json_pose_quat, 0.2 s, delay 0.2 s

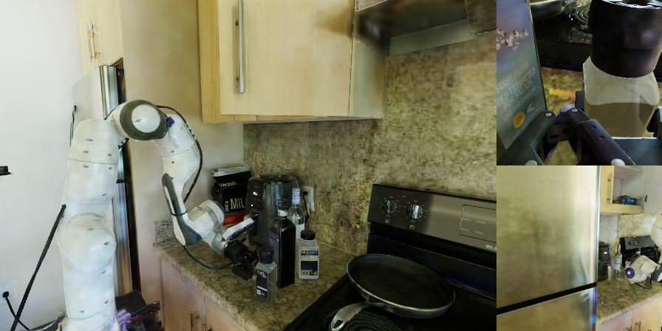R 460 -195 77, 26 -90 -34, -96 -28 0, 55. Camera -38 -734 546, 61 78 -14, 78 -62 -1
{"arm": {"position": [0.460, -0.195, 0.077], "rotation": [0.344, 0.654, -0.493, 0.459], "gripper": 0.055}}

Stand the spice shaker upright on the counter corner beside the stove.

{"arm": {"position": [0.461, -0.196, 0.076], "rotation": [0.347, 0.653, -0.494, 0.457], "gripper": 0.015}}
